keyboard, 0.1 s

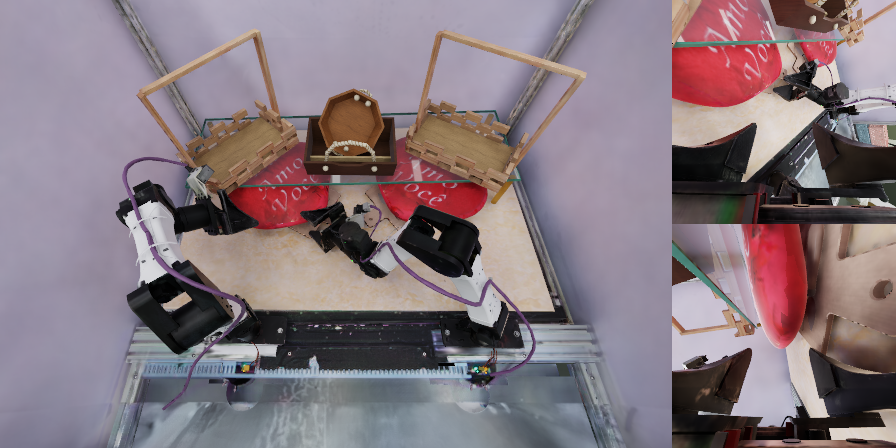R -107 787 436, -62 22 75, 14 97 -17, 89. L -256 648 369, 71 47 52, 69 -63 -37, 89. Camera 863, -3 88 48, 100 4 0

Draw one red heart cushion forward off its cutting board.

R> a4 f1 w4 L> d1 s1 l1
